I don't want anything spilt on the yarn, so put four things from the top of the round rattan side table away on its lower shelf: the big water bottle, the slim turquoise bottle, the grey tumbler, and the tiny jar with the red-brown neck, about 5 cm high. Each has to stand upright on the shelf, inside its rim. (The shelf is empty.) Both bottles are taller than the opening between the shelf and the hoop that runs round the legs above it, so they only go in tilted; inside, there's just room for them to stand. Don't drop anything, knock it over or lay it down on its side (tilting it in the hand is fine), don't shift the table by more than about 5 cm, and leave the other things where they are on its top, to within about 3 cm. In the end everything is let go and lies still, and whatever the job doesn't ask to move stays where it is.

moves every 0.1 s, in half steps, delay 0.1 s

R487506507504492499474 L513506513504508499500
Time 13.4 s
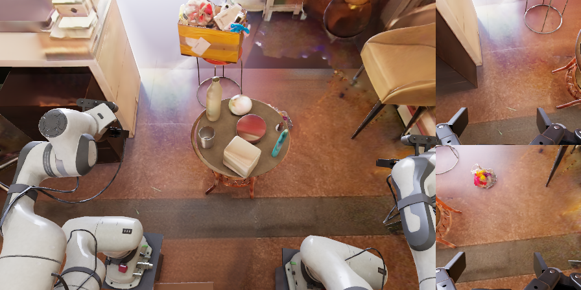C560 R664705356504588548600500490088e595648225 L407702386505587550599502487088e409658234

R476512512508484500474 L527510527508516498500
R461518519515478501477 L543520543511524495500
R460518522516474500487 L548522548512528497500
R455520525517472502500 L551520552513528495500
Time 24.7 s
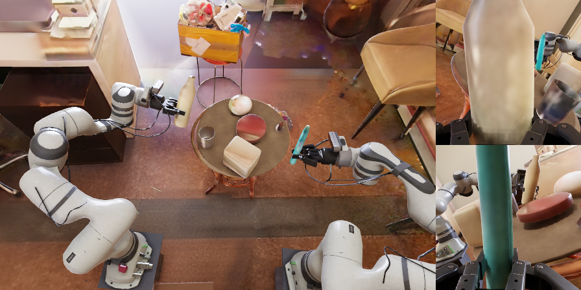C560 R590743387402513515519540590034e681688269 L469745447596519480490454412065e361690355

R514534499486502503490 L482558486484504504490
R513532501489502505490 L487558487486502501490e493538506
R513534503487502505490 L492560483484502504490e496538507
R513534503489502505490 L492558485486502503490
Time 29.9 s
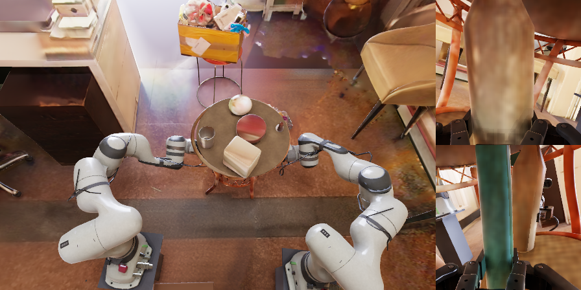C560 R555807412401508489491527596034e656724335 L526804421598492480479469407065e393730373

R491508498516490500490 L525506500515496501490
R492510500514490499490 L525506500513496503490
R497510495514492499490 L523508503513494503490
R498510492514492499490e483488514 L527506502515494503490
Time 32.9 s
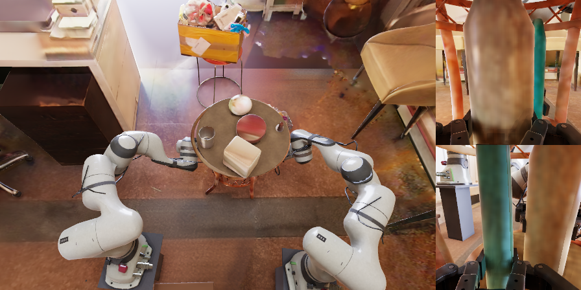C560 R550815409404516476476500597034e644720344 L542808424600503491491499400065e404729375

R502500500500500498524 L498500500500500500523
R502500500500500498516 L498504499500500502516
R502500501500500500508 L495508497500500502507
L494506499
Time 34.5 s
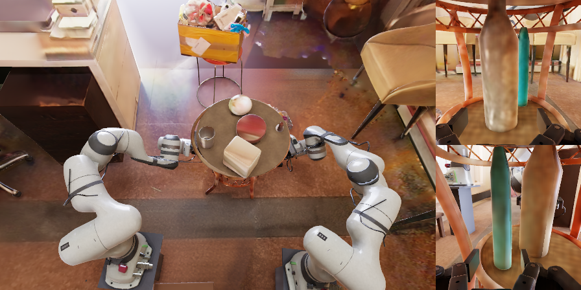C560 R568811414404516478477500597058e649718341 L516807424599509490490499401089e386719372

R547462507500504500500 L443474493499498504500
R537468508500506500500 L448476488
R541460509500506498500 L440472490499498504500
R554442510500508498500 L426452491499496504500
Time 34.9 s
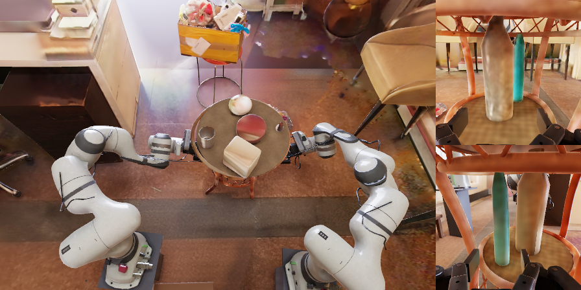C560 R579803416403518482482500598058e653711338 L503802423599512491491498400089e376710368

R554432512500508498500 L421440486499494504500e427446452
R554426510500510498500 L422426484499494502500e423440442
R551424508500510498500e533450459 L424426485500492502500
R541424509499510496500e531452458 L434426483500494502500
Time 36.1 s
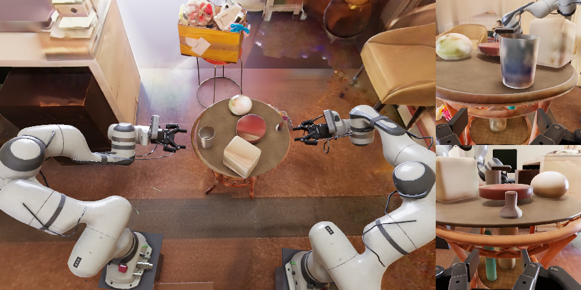C560 R601758424403524501501500600058e662680320 L472757414598518500500498400089e354672336

R499432506501508496500 L518426481e501468463
R492428510501510496500 L524426480502504501500e500472465
R494428508499510496500 L526428481503506503500
R498460500e502480475 L516460490
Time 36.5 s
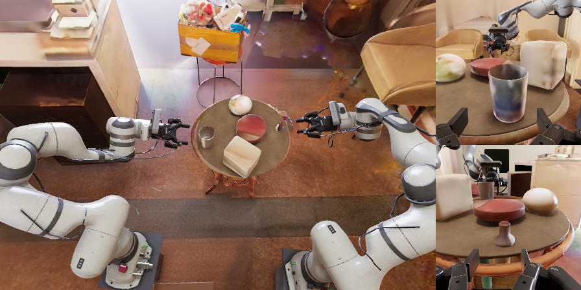C560 R601745426404526507507500600058e661672315 L476743411598518497497500400089e355665330

R501490498e509502487 L506488499
R501508498 L497502503
hold
hold
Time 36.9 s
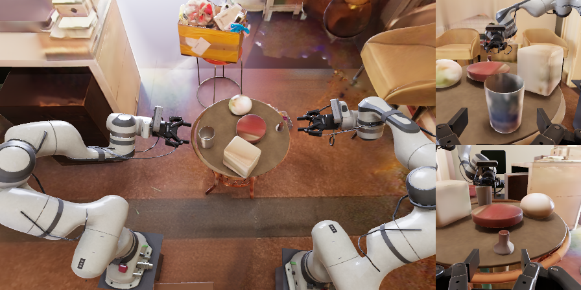C560 R600740426404527509509500600058e661669312 L478738409598519495495500400089e357661328

hold
hold
hold
hold
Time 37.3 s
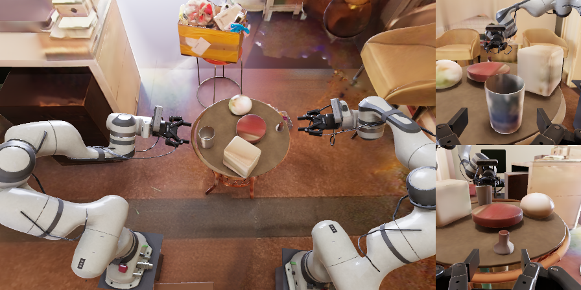C560 R601740426404527509509500600058e661669312 L478738409598519495495500400089e357662329

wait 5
R470508503 L529506501
R444516505 L556512503
R448518508 L553514506
R461512507 L543512506
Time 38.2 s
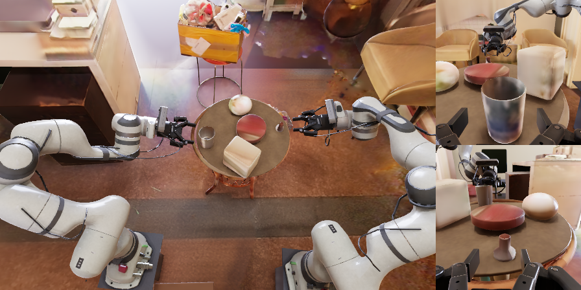C560 R593742426404527508509500600058e661669313 L485739409598519495494500400089e357664332

R472506505 L530506503
R462512503 L537508499e500524527
R465512506 L537510501e502522526
R482504504e505508503 L517504504
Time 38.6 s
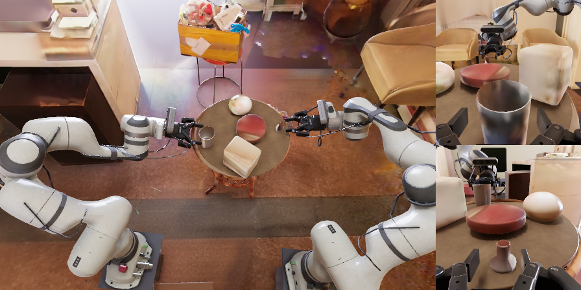C560 R586744427404527508509500600058e659670315 L493741409598519495495500400089e359666338

R491502504e506510501 L511504502
R490506500 L512504499
R484508502 L516506498
R482506504 L516506500
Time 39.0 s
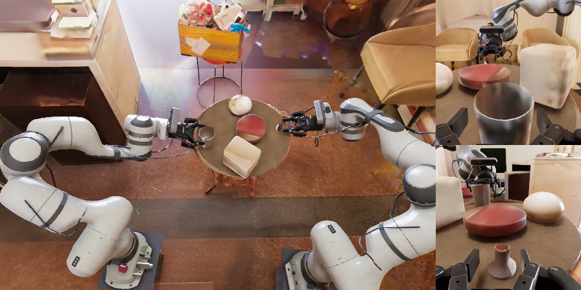C560 R583745427404527509509500600058e660671315 L496741409598519495495500400089e359668340

R484504504 L513504503
R486504503 L515504503
R488504503 L513504501
R495502503 L506504501
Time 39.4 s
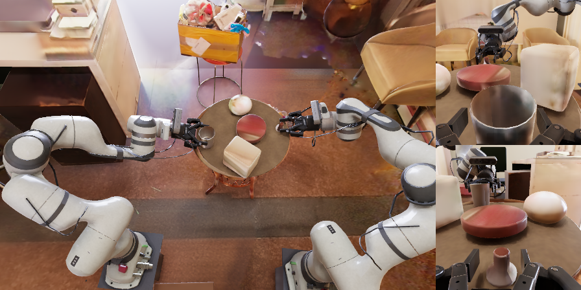C560 R580745427404527508509500600058e659671316 L499742409598519495495500400089e360669342

hold
hold
hold
hold
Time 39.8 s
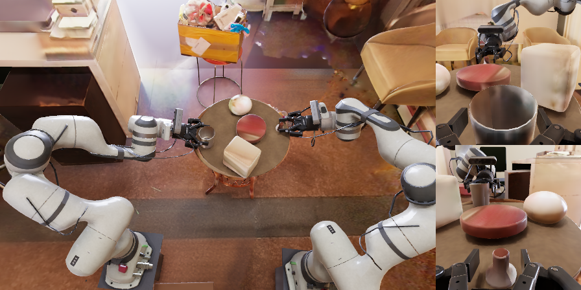C560 R580746428404527509509500600058e659671317 L499742409598519495495500400089e361670343

hold
hold
R500502500500500500460 L500500500500500500460
R500502500500500500460 L500500500500500500460
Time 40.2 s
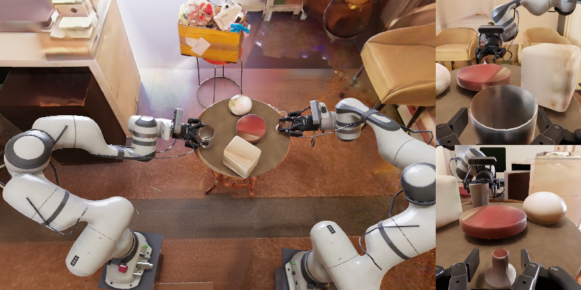C560 R580746428404527509509500600056e659671317 L499742409598519495495500400087e361670343

R498500500500500500460 L500500500500500500460
R500500500500500500460 L500500500500500500460
R500500500500500498464 L500500500500500500460
R500498500500500500467 L500500500500500500460
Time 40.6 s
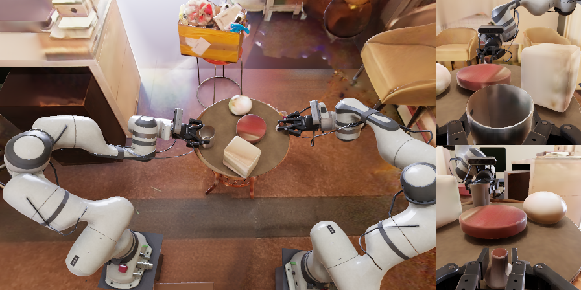C560 R580746428404527509509500600033e659671317 L499742409598519495495500400071e361670343

R500498500500500500467 L500500500500500500460
R500498498500500500467
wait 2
R502490500 L500492500
R502484500 L498484500
R508474498 L492472500
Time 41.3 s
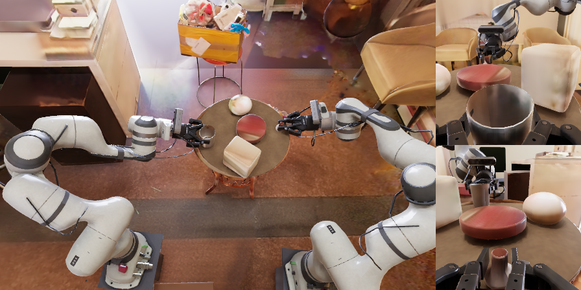C560 R580745428404527509509500600033e659671316 L499741409598519495495500400071e361669342

R514468497 L485466497
R512480497 L489478496
R504494499 L495492497
R496504501 L503502497
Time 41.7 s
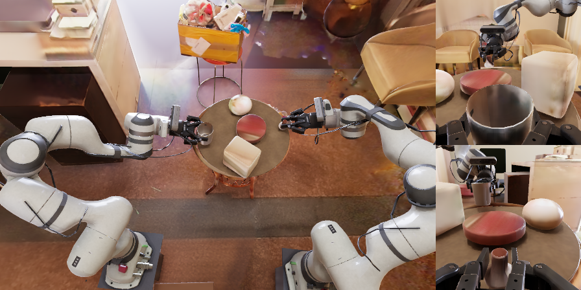C560 R582740427404527509509500600033e659668314 L497736410598519496495500400071e360666339

R499502502
hold
hold
hold
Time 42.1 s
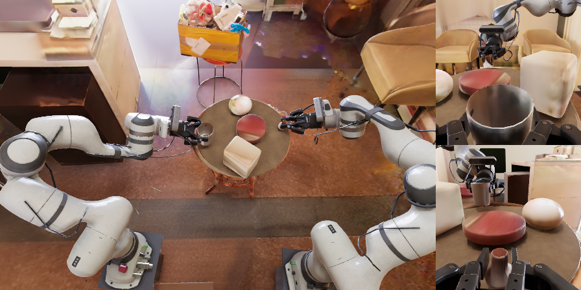C560 R582740427404527509509500600033e659668314 L497737409598519495495500400071e360666338

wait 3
R521498501 L474496502
R541498500500498502490 L447494502
R557498499 L422492502499502502490
R557502499500496502490 L421492496
R529502501 L458496498
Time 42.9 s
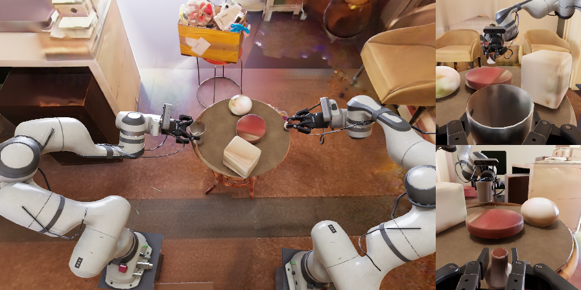C560 R591740428404526508509499600033e661670314 L486736411598520495495500400071e358664333

R527504502502498501490 L461500499499502502490
R537512501e518526498 L449506500499504504490
R535510500 L451502501e489498478
R532512496501498504490 L453506501e482510484
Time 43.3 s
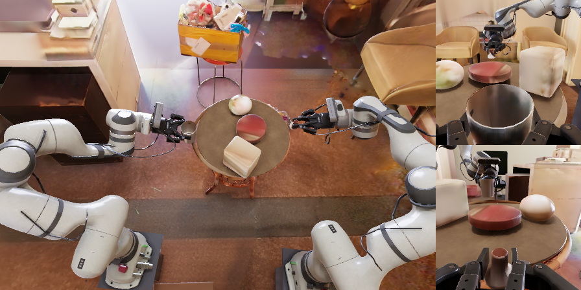C560 R596741428404526508508498600033e662673314 L478736411597522494494499400071e357661328

R527518500501498504490 L459522501498502500490
R533534500501498504490 L450538508
R533546498501498506490 L451542510498504499490
R514552499503498505490 L472556511499506496490
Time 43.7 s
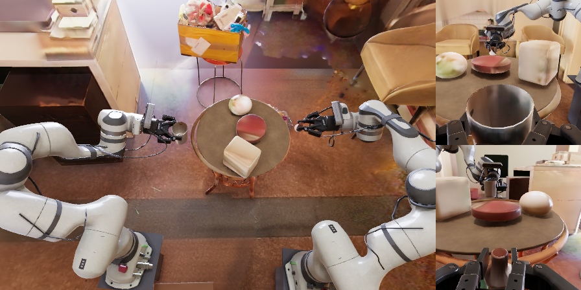C560 R604747427403522507507498600033e666680314 L467741412597522493493498400071e354664327

R502550501503498503490 L485566514499506496490
R498534500 L494548510
R496532501500498502490e508530506 L498544509500502498490e485546524
R494538499e510536506 L498552509499502496490e484554526
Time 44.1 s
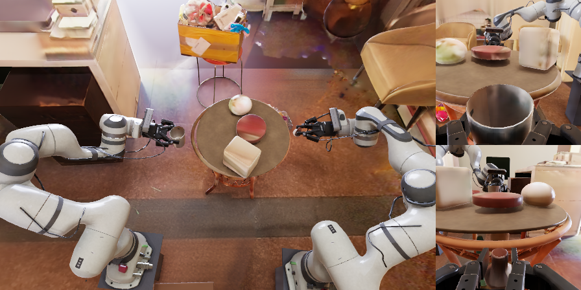C560 R605756427402519506506497600033e668688316 L464753415597520490490497401071e351672333

R492536500501500504490 L500552510
R490536502 L509554510501502496490
R488536501500500502490 L511552514501504498490
R488530501 L510540508
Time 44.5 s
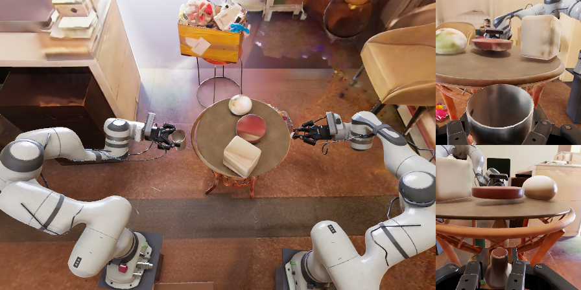C560 R603762427402517506506497600033e669693317 L464762416598517489489497401071e349680338

R484536502 L514544509
R484538500502500501490 L516542508499502496490
R473546500 L529560511499504496490e504568536
R467550502501502504490 L542566513501504494490e510584543
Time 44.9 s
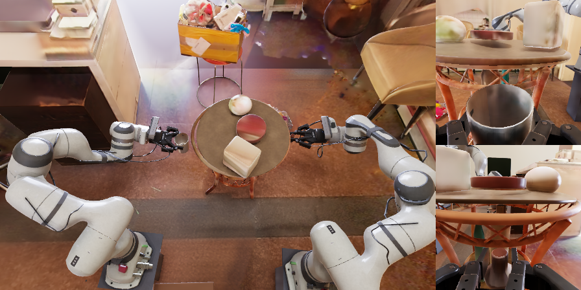C560 R600770427401515506506497600033e669697319 L467771418598516487488496401071e351688344

R480530503 L526542512
R480524501 L527530508499502496490
R473530500 L537534510499504496490
R473530500e501526504 L539534507
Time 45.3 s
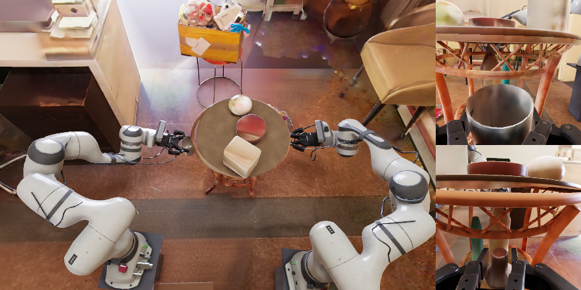C560 R594778427401514507506497600033e669703322 L475783419598512485485496401071e353701351

R474532502e500528502 L539532509501502496490
R478528501500502500490 L537520508501502496490
R463536501 L554524504499504494490
R453542503500502498490 L568528502499504494490
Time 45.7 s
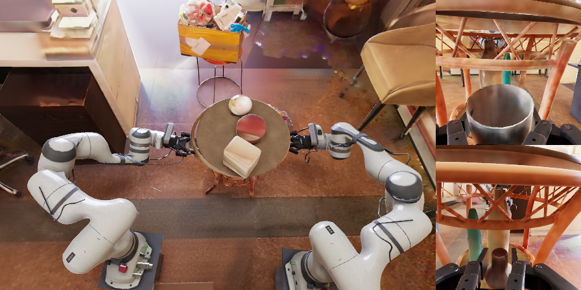C560 R588785427401513507507497600033e668709323 L484790420598509483483496402071e358710357

R458540504 L567522507501502496490
R464536502500504498490 L563516506501502496490
R471528501 L552512502499502494490
R466530502499504496490 L555516499499502494490
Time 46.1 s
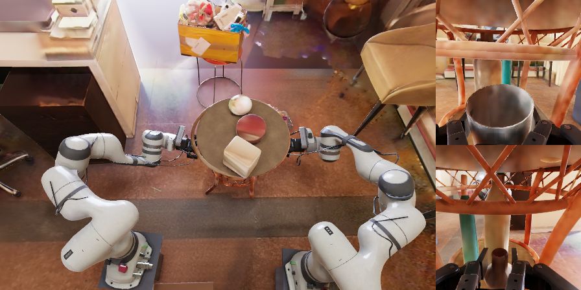C560 R579794427401514508508498600033e665713327 L498795420598506480480495402071e367718363

R462532503 L557518499501502496490e549518525
R456536504499502496490 L563520495501502496490e556514528
R454542505499504494490 L563528495501504498490
R454544507498504492490e475502526 L557532490502504500490
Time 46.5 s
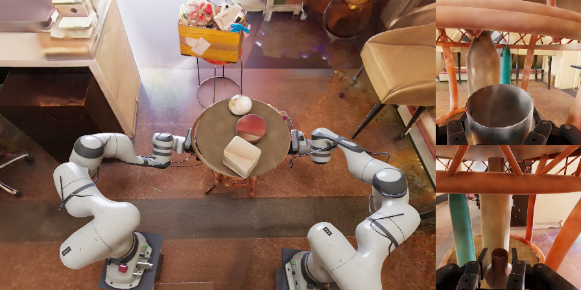C560 R570801427402517510510499600033e663716330 L511800418597503478478496403071e376723368

R468526504501502494490e480492521 L532522495
R472524503501502494490 L523520494505502505490e532486515
R477524506498504492490 L521520495506502509490e539472517
R480520501 L521514495504502507490
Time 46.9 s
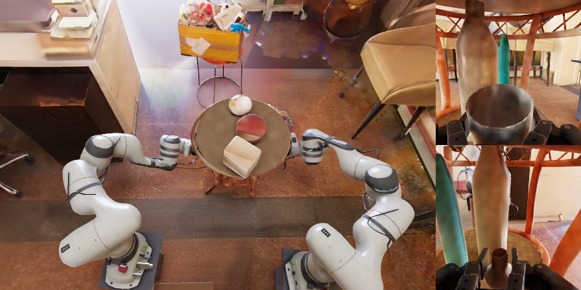C560 R564807428403521511511499599033e659717334 L517805416597504476476497403071e383726370

R474518502499502496490 L519510495504502507490
R481516505499502496490 L503510497506500507490
R484516504e483490516 L501506498506500507490
R484516504499502496490e479488517 L511504493504502507490e518472508
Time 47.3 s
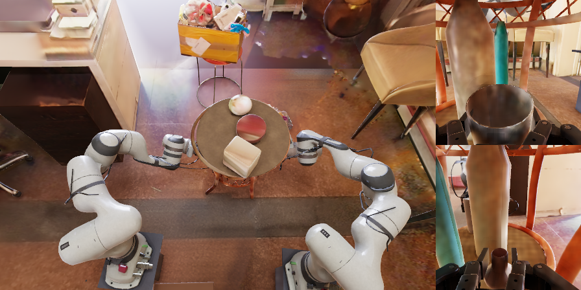C560 R558812428404525512513500599033e656718336 L521809415596512475475499403071e389722373

R491514504 L509504496504502509490e523470509
R490512502499502496490 L507506496504502509490
R496512501 L504508499
R500510502 L498512499
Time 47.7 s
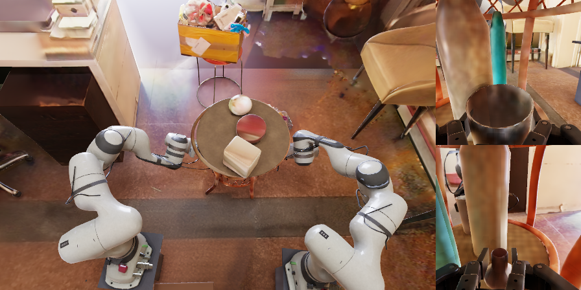C560 R556815429405527513513500599033e653717338 L524810414595518474473500404071e392718374

R500510500 L497512503
R500512500e488496509 L500508502
R500510500e486492511 L500508502
R501504504
